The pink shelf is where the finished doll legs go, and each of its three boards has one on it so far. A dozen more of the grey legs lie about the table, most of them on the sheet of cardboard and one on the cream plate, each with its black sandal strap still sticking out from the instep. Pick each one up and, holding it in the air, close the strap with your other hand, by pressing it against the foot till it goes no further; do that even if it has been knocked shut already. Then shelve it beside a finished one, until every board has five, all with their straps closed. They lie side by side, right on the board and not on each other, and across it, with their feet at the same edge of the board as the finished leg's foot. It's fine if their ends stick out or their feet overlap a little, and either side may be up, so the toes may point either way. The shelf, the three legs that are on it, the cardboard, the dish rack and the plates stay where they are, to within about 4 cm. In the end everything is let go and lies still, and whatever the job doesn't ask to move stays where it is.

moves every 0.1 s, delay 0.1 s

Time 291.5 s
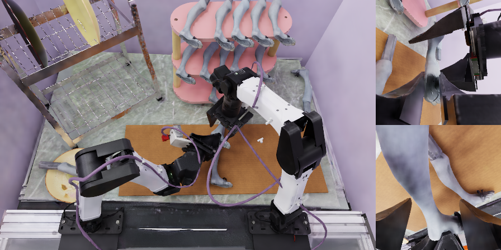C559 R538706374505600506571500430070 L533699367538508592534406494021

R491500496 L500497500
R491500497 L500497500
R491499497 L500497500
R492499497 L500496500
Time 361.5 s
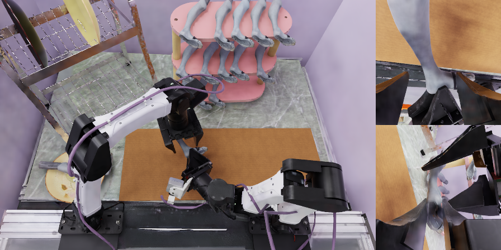C559 R509701349438510578518405526021 L506699355510599505595489530071

R530524501500510498490 L463476517509491500493
R533519506502511499490 L455480520509488501495
R531509515502510500490 L448492518507485503495
R527496524503510502490 L446503515506484505495
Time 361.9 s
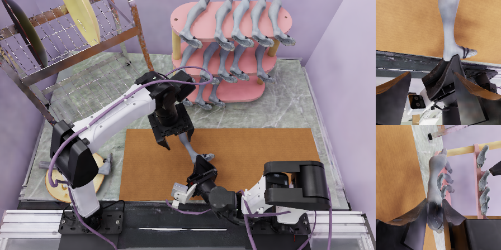C559 R516709348445513582515404525021 L499690354516599506592483535064

R525485533504510504490 L445511511504483506500
R518487525503506502490 L457510514505486505500
R515489524503502501490 L458510515506485504500
R514492525502501500490 L457511514506484504500
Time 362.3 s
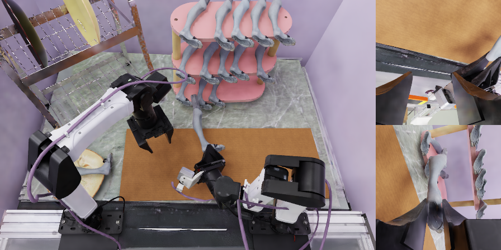C559 R524705358457508590522404519021 L485691352514599504587486547060

R517495532502501500490 L451515512506482505500
R513497524501500499490 L459511516507485505500
R511499523501499500490 L461511516508485505500
R511502524500498501490 L460513516508485505500
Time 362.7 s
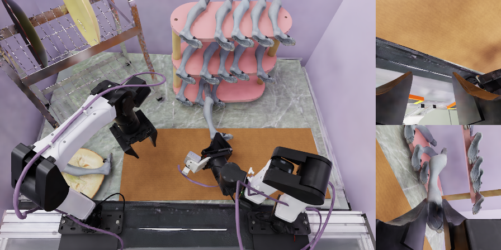C559 R532703369465506593524404515021 L474694349513599503581488558060

R514503531500499501490 L453517513507483505500
R512504526 L459512515508485506500
R508507525499497500490 L460512514508486506500
R506505527499496502490 L459514513508487507500
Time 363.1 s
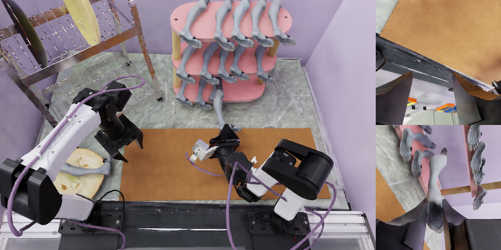C559 R540704378471506595526404514021 L464697348514599504571487569060

R511505534499497503490 L452518510507485507500
R507502528499497503490 L457514511507488508500
R505500527500496504490 L459514511507489508500
R504501528500495504490 L458516509506489508500
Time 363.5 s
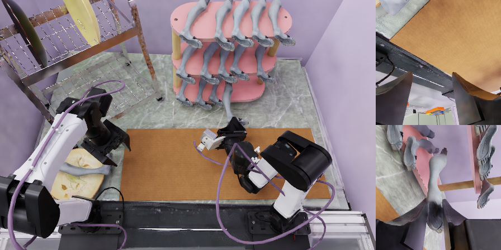C559 R548706387475507597527405514021 L454700346513599506561487578060

R510504534499496504490 L452520506505486508500
R509503529499497504490 L457516508505488509500
R508502528500497504490 L458516508505490509500
R507503528500495504490 L457517508504490509500
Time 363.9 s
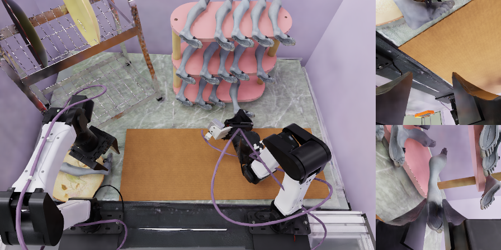C559 R555707396478507597529405513021 L446704344513599508550486585060

R513505533499496504490 L450521505503487510500
R512504527499497504490 L455518506503489510500
R511503527500496504490 L455517506504491510500
R510507527499495503490 L452518506503490510500
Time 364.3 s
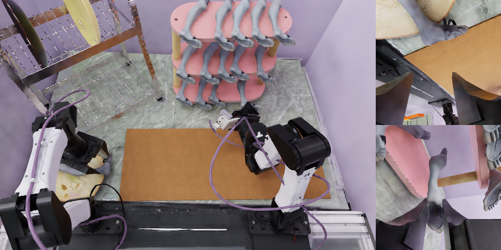C559 R563707405482506598532406512021 L437708343512599509539486591060

R515510531498495503490 L448521504503488510500
R514508526498496503490 L452518503502490511500
R510507522498495503490 L457517503501493511500
R504508518498494503490 L460515503501494511500
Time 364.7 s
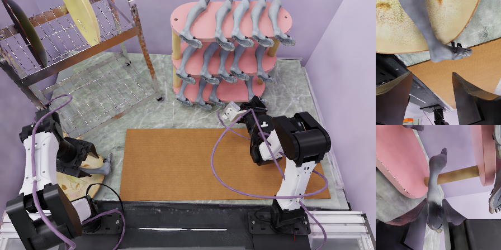C559 R571708413484505599534406510021 L428712342511599512528485595060

R503510517497494503490 L460516502500494510500
R504511515497495503490 L462516500499494509500
R502509513497495503490 L465515500498495509500
R500508511498495502490 L469513500498496509500
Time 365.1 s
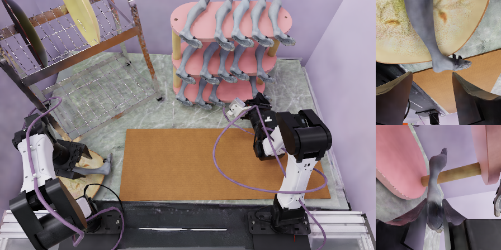C559 R575709417483505598535407510021 L423714342509598515522484596060

R498508510498496502490 L471512500498497509500
R498508509497496502490 L471512499498497509500
R499508509497496502490 L471512499498496509500
R500507509498496502490 L471512498497496509500
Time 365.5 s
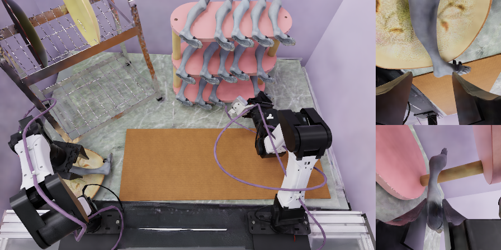C559 R577709419483505598536407511021 L420715342509598516520483596060

R498507508498496502490 L474511498497496509500
R495508506498496502490 L476510499497497509500
R493506504498496502490 L478510499497498509500
R493505504498496502490 L479509498497498509500
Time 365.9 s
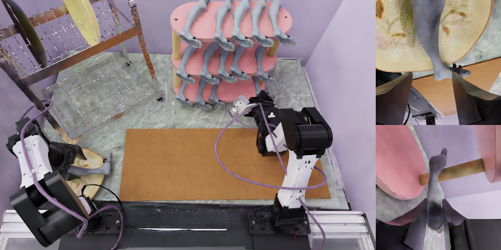C559 R579710420483505598536407511021 L418716342508598516518482597060

R494505504498496502490 L479509498497498508500
R494505504498496502490 L479509498496498508500
R495505503498497502490 L481508498496498508500
R496505501 L485506497497499507500
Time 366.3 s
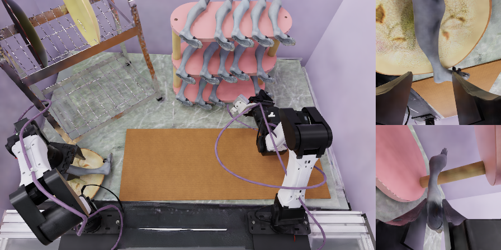C559 R578710421481505598537408512021 L416717343507598516518483597060

R498504500 L489503497498499506500
L493501497498499504500
L497500498498499503500
hold
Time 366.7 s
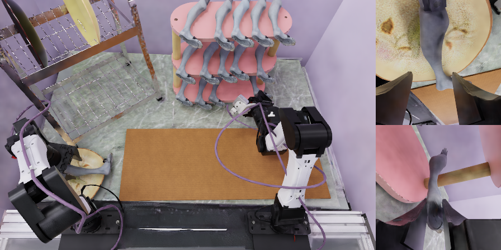C559 R577711421479507598538408514021 L413718342502599514518485597060

hold
hold
L502499500
L502499500
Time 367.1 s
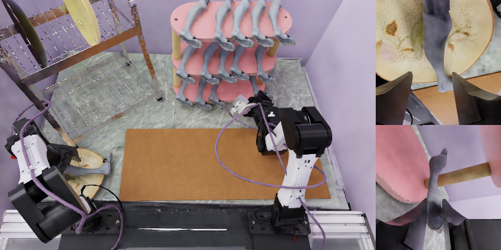C559 R577711421479507598538408514021 L412719342500599513518487598060

L502499500
L502499500
L502499500
hold
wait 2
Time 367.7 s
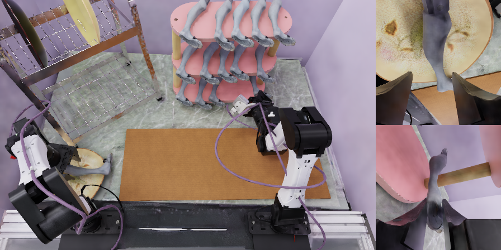C559 R577711421479507598538408514021 L413718342500599514517486598060

hold
R499503502 L503510502501500501500
R498506504502500501490 L504519505501499503500
R498507505 L505523506501499504500
R498508504 L499521509502498505500
R498504504503499501490 L492517511503498505500
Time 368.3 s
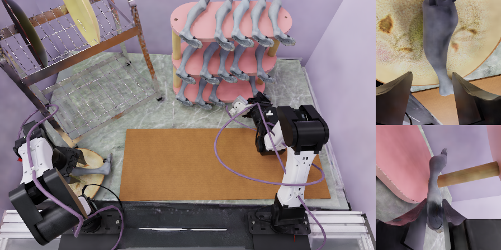C559 R577715422479509597537409516021 L416723341501599512518488598060

R497500505504499501490 L490515510503498505500
R497497503504500501490 L491512508502498504500
R498498502503500501490 L493511507501499503500
R498499502503500501490 L493510507
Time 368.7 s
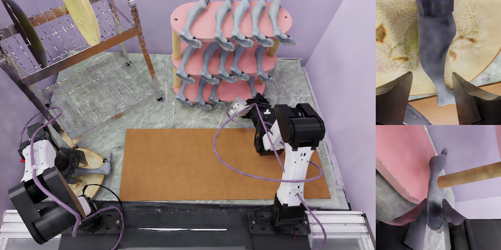C559 R577718423479509597537409516021 L416727343498599514517486598060

R498501503 L494511506
R497501502 L495509504
R497501501 L495507503
R497502501501499501490 L495504503
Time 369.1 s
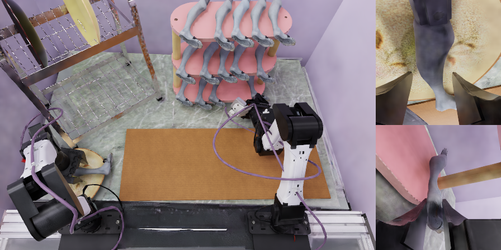C559 R577720424479508598537409515021 L415729343498599514517486598060

R498501500 L495504503
R497501500 L496504502
R498501499 L496504502
R498501499 L497504501
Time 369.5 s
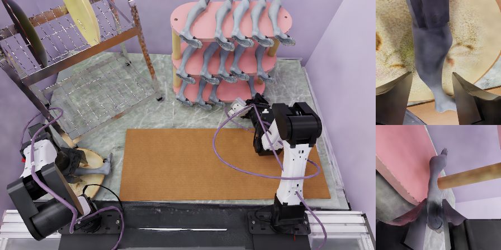C559 R577720425479507598538408515021 L415729344497599515517486598060

R498501499 L498502501
hold
hold
hold
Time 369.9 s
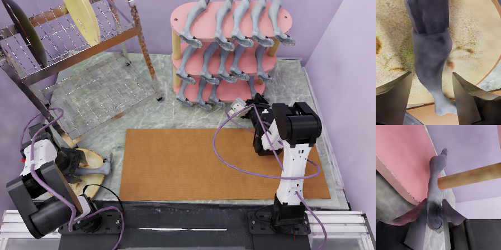C559 R577720425479507598538409514021 L414730344496599515517486598060

hold
R499500499500500500539 L500500500500500499460
R500500499500500500539 L500500500500500500460
R500500499500500500535 L500500500500500500460
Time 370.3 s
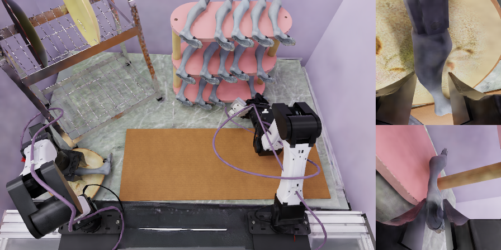C559 R577720425479507598538409514040 L414730344496599514517487598038

L500499500501500500472
L500499500501500500473
L500499500501500500473
L500499500501500500473
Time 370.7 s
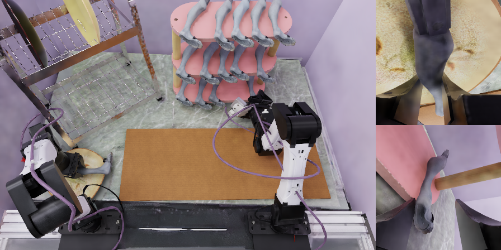C559 R577720425479506598538409514059 L414730344496599514517487598027

R500509500492500499500
R500517500485500498500
R500519501481500497500
R500513504480500497500
R500506505484500497500
R500502505487500497500
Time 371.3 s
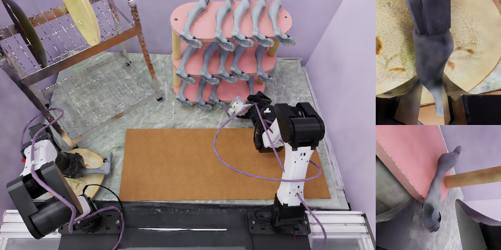C559 R577723425480519596537411525058 L414730344496599515517486598027

R501501496491500498500 L500494501
R502499488493500498500 L500489501
R505494478496500498500 L500480501
R506493468497500498500 L500472501
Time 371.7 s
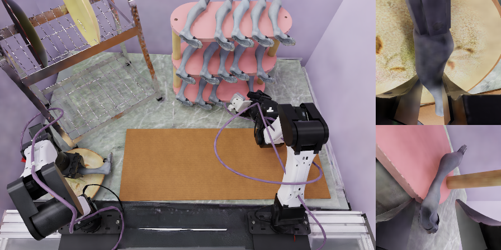C559 R577722425480524595537412530058 L414729344496599515517486598027

R504494457497500497500 L504465502498500499490
R502491453498499497500 L509463500497500498490
R501489460500499496500 L513470497495500497490
R490486465502497496500 L524480492492501495490
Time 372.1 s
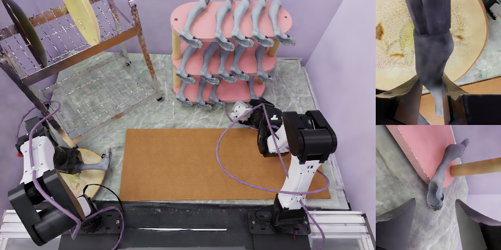C559 R578721414480527594537413533058 L415721345496599516518485597027

R478487469503495495500 L533489490489501494490
R469490465502493494500 L540493490487501494490
R477492473502496495500 L529493492490499496490
R480491475502496495500 L527493493490498497490
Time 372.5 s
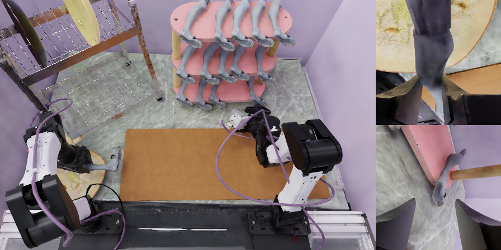C559 R570717404473525593532411533058 L425718343501600508524492597027

R479492476502496495500 L528494494490498497490
R473493471502495494500 L535494494490501496490
R477494475502495495500 L530495495491501497490
R480495476502496495500 L527493499493500497490
